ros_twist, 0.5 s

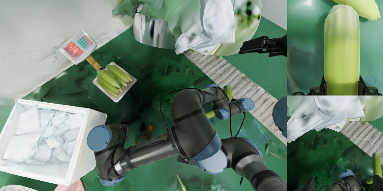R 377 -300 672, 48 2 -88, 1 -100 -2, 87. L 300 -495 53, 0 0 -100, -84 -55 0, 46. Camera 77 4 1003, 28 12 -95, 16 -98 -8

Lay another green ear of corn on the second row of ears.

right_twist: {linear: {x: 0.000, y: 0.000, z: 0.000}, angular: {x: 0.00, y: 0.00, z: 0.00}}
right_gripper: {position: 0.088}
left_twist: {linear: {x: 0.000, y: 0.000, z: 0.034}, angular: {x: 0.00, y: 0.00, z: 0.00}}
left_gripper: {position: 0.022}
